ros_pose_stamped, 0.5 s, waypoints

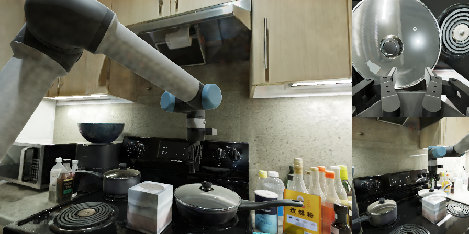R 569 -309 177, -1 0 -100, -98 21 1, 48. Camera -123 -373 320, 98 21 8, 20 -98 3
pose: {position: {x: 0.5692, y: -0.3092, z: 0.1772}, orientation: {x: 0.627, y: -0.779, z: -0.004, w: 0.002}}
gripper: {position: 0.0482}

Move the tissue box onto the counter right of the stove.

pose: {position: {x: 0.4390, y: -0.1537, z: 0.1696}, orientation: {x: 0.627, y: -0.779, z: -0.003, w: 0.002}}
gripper: {position: 0.0484}
